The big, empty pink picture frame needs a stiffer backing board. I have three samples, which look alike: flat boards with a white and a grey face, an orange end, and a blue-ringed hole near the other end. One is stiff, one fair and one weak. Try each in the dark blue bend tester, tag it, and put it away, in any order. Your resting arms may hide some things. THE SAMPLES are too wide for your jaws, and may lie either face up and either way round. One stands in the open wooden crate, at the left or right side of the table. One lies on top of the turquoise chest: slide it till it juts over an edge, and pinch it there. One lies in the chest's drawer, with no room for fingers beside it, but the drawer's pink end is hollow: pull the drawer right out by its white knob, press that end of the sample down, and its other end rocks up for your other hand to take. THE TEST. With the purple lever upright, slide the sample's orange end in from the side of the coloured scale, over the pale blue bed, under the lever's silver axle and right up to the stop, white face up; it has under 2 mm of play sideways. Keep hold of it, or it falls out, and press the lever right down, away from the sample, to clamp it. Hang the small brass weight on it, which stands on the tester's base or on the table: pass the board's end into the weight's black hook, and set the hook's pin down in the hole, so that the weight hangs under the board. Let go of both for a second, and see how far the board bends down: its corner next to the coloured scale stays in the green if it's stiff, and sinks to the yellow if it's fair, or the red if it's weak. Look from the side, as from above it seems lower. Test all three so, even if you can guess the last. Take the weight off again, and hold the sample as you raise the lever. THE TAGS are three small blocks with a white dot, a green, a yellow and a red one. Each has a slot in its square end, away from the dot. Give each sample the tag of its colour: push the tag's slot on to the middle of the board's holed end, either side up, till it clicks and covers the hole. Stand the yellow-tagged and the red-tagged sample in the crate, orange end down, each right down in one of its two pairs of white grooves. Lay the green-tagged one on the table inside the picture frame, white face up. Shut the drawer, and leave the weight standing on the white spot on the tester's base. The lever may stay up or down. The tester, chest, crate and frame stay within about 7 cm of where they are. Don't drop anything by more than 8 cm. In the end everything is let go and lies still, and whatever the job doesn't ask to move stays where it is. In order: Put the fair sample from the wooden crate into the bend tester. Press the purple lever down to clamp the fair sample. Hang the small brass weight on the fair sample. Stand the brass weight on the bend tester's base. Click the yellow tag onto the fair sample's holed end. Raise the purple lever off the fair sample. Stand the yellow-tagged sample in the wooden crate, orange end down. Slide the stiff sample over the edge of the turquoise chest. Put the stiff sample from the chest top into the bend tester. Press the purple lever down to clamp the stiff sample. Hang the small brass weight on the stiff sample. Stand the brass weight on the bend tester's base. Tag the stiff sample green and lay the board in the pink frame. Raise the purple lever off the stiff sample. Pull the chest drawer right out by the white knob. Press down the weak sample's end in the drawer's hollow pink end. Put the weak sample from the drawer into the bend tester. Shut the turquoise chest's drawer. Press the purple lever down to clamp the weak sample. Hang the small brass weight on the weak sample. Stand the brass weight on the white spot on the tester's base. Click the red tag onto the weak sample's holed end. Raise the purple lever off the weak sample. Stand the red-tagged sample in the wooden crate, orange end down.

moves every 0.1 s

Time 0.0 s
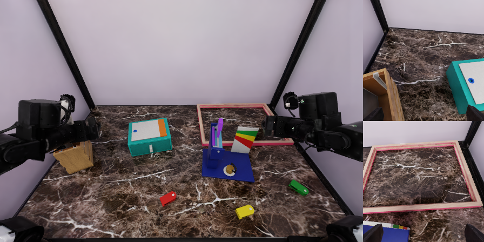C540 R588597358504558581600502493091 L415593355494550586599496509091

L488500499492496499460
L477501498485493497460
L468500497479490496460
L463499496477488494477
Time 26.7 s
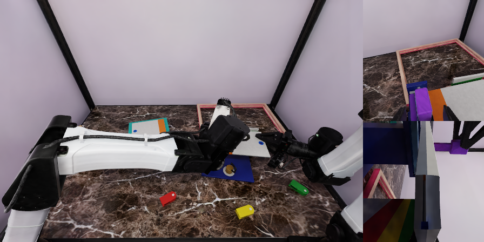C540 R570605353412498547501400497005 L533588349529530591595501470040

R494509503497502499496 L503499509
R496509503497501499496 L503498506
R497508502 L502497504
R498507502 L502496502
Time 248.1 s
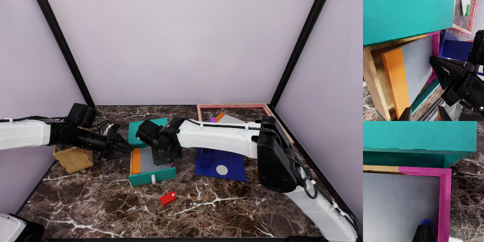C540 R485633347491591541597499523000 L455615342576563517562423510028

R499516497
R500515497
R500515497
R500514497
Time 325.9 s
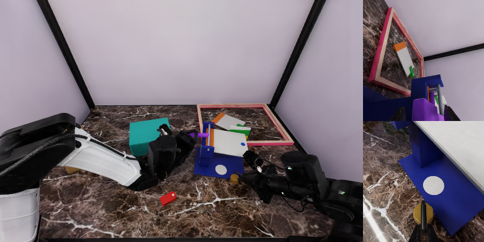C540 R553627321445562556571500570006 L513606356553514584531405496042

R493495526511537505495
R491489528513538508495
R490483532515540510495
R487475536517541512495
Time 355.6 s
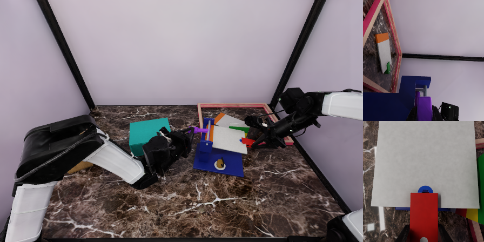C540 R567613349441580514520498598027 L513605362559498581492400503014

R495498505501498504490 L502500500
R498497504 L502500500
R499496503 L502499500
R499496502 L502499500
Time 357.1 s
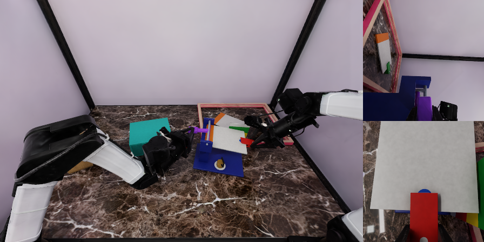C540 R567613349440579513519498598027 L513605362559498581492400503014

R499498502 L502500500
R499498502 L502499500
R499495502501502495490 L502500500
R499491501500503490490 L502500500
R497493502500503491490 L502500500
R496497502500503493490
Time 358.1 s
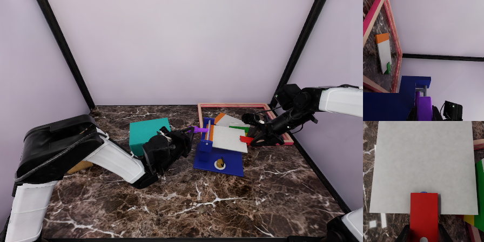C540 R566611350445582513521499598027 L513605362559498580493400503014

R496504499 L502500498
R496504499 L502500498
R497504499 L502500498
R497504499 L502500498
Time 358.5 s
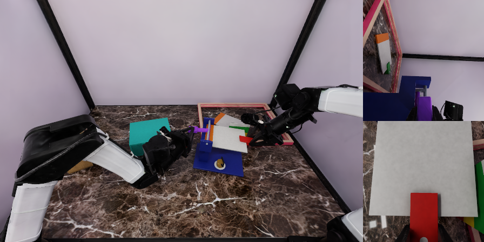C540 R565611350445582513521499598027 L513605362559498580493400503014

R498504498 L502500498
R500504498 L502500498
R500503498 L502500498
R500503498 L502500498
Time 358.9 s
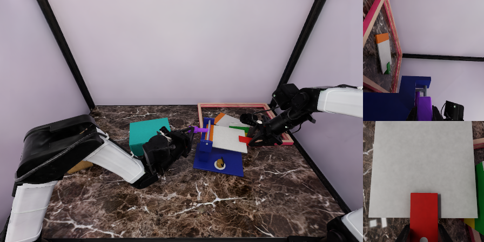C540 R565611350446583513522498598027 L513605362559498580493400503014

R500503498 L502500498
R500503498 L502500498500500500520
R500503498 L502500498500500500520
R500503498 L501500498500500500517
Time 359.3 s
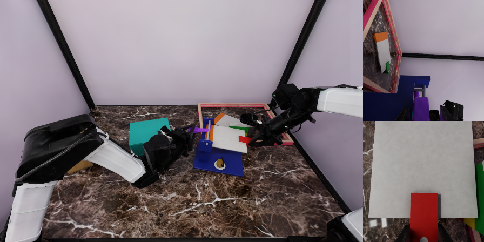C540 R565611350446583513522498598027 L514604362560498580493400503032

R500503498 L499502498
R500503498 L498503498
R500503498 L498502498
R500503498 L497502499
R500503498 L497499499502499507500
R500503498 L496495500504499514500
R500503498 L496494500505498521500
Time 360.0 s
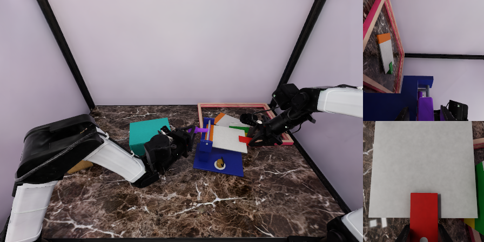C540 R565611350446583513522498598027 L514606362560502580499400502033

R500503498 L496489500506498525500
R500503498 L495482500508498526500
R500503498 L495482502508497527500
R500501497499500498490 L497483502509498528500
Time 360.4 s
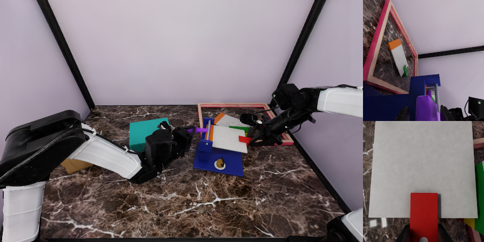C540 R565611350446583513522498598027 L513606362559512580523403498033

R500499496498500497490 L499482502509498528500
R500497496499500496490 L501476499509498528500
R500494497499500496490 L502471496509499528500
R500493498499500496490 L501467497509498528500
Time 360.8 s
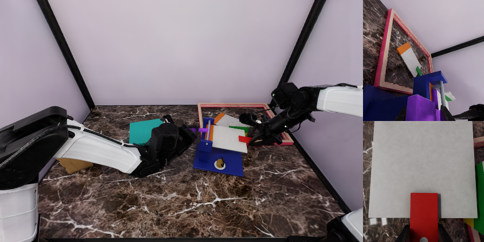C540 R565611350448585513522498598027 L514605362554523581548413492033

R500491499499501496490 L500465498509498528500
R500493499499501497490 L503462498509498527500
R500496498 L505461497510499527500
R500498498 L505464496509499527492
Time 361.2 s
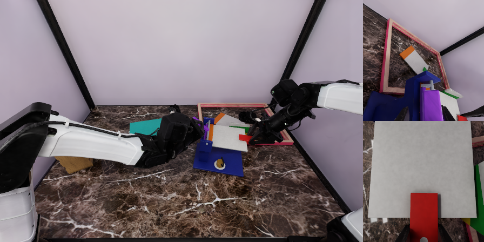C540 R565609350450586513522498597027 L518598361549530582567428486032

R501499498 L500477498508497531492
R501499498 L498483499509497531494
R501499498 L500483500511497530500
R501499498 L503487499513499529500
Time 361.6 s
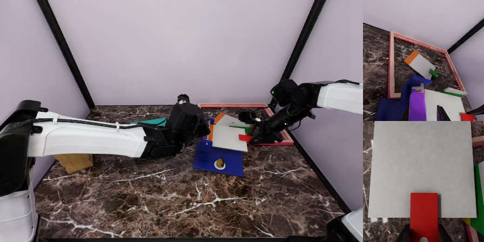C540 R565609350450586513522498597027 L520591360542534584583448480026

R501499498 L505492499514500529500
R501499498 L506493499515502528500
L508491499516503526500
L506489499513502520500
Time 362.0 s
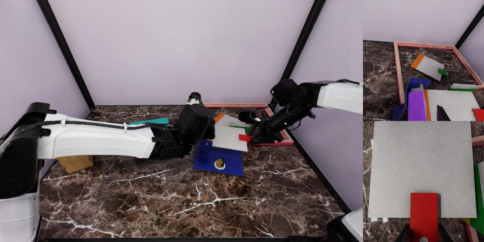C540 R565609350451586513522498597027 L523591359537533587592472472026

L507489500512502518500
L507488501511502516500
L507488502511503515500
L507490502510502516500
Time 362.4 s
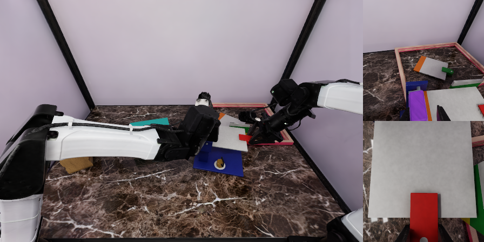C540 R565609350451586513523498597027 L525590359536531588593489466026

L507491502509502516500
L509491502509502517500
L506492501507501513500
L502493501505500509500
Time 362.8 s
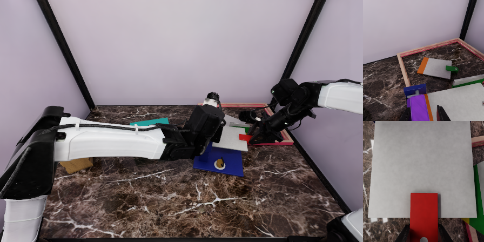C540 R565608350451586514523498597027 L528590360535530589593504462026

R501502499 L500493500503500505500
R501502499 L500493500502499502500
L500492500
L500492500
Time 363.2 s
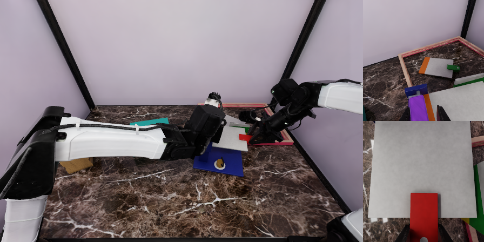C540 R565608350451586514523498597027 L528589360534530589592507462026

L500493500
L500495500
L500497500
hold
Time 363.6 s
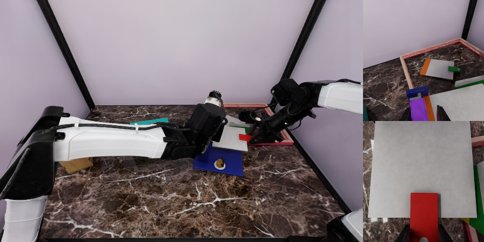C540 R565608350451586514523498597027 L528588360533529590593508463026

hold
hold
hold
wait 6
R510501496499500501490 L498500500499501497519
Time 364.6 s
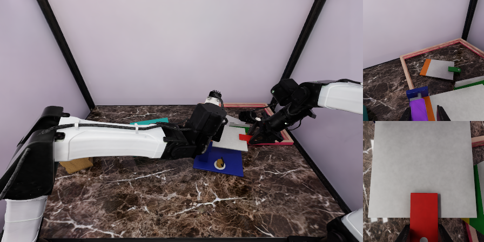C540 R565609350451586514522498597027 L528588360533529590593508463029

R520502492499501502490 L496501500499501494519
R524501492 L491497488499501494513
R525502492 L487494477499501495500
R520502492 L484487471499500495500
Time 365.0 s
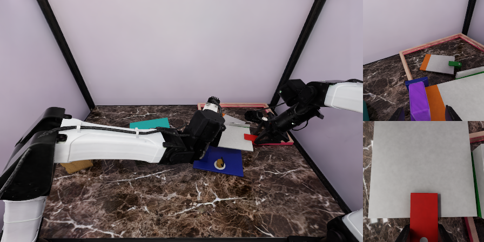C540 R570608350449585514523498597027 L527593357534531589592509462044

R515503492 L485473470500500493500
R513504492499499501490 L485469478501498492500
R511499490 L484477490501497494500
R510496488 L486488497500496496500
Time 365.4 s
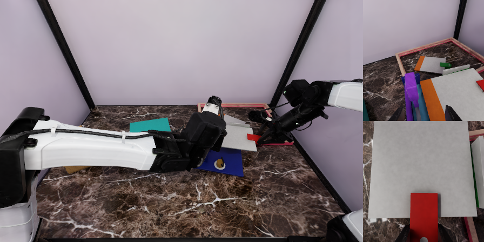C540 R572607349449585514522497598027 L527586349538528588591505459044

R509494487 L486496502499496498500
R508493488 L488496502499497498500
R508493489 L488496501499497498500
R508493490 L488496501499497498500
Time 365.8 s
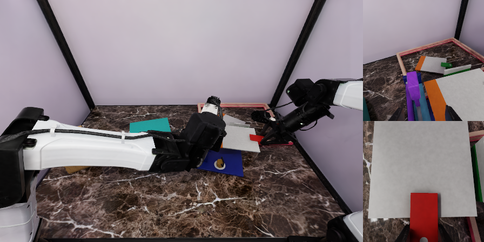C540 R573605346449585513521498598027 L526586349537528589592505460044

R508492491500501500490 L489495501
R508492493 L492493502
R507493496 L495493502
R506496498 L497498502
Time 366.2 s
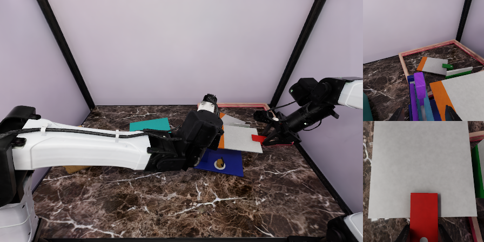C540 R574604345449585513521498598027 L524584348536528589593502462044

R506498499 L498503502
R506498500 L499504502
R506498500 L500503502
R505498500 L501502501
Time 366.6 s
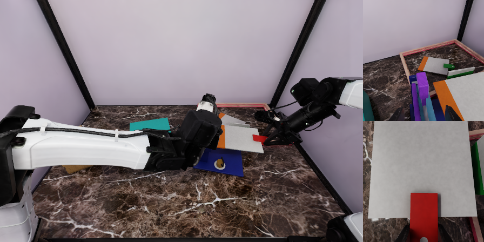C540 R575604345449585513522498598027 L523584349535528589593502463044

R502498499 L502501500
R500498499 L502501500
L502501500
L502501500
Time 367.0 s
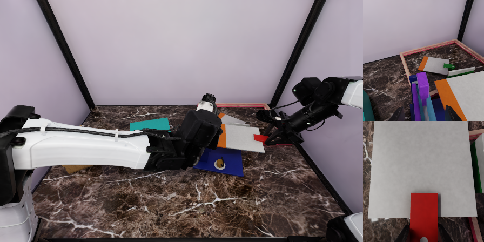C540 R575603344449585514522497597027 L523584349535528589593502463044

hold
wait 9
L499497495505503506515
L498493489510505512515
R501490499500503499490 L495491485514506517510
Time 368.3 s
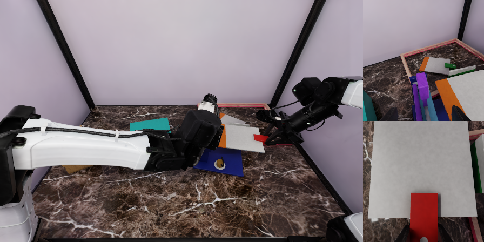C540 R575603344449585514522497597027 L523585349535527590592509461059

R502480498500506499490 L493489480516506520500
R502469497500509499490 L491482478518506521500
R502461497501511499490 L490473478519506520500
R502460495500513498490 L489469480520505519500
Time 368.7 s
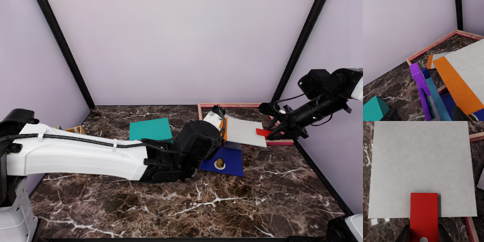C540 R575595344448584519528496596027 L522585344536523590583535457059

R502464493498513498490 L489470481520504520500
R502466492497514498490 L491474482519504521500
R501467492497514498490 L492477482519503521500
R498467494497515497490 L494479483518503522500
